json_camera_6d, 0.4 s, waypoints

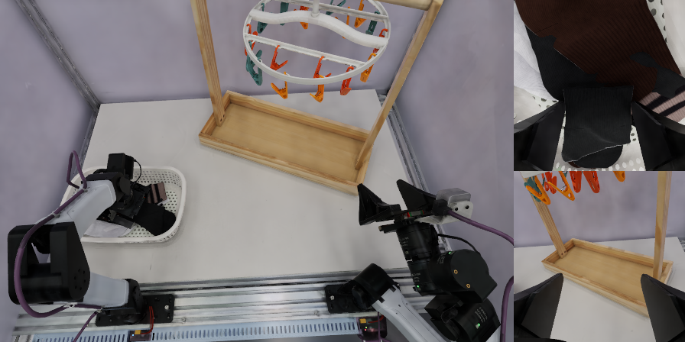R 252 31 606, -18 -92 36, 97 -10 24, 86. L -365 121 931, -31 30 90, 32 -86 40, 72. Camera 888, -2 -52 -85
{"right": {"position": [0.252, 0.031, 0.606], "rotation": [0.183, -0.390, -0.902, 0.966, -0.101, 0.239], "gripper": 0.086}, "left": {"position": [-0.365, 0.121, 0.931], "rotation": [-0.896, -0.412, -0.165, 0.322, -0.860, 0.397], "gripper": 0.072}}

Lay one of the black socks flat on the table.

{"right": {"position": [0.252, 0.031, 0.606], "rotation": [0.183, -0.390, -0.903, 0.965, -0.102, 0.240], "gripper": 0.086}, "left": {"position": [-0.353, 0.036, 0.780], "rotation": [-0.812, -0.540, -0.221, 0.448, -0.820, 0.356], "gripper": 0.067}}
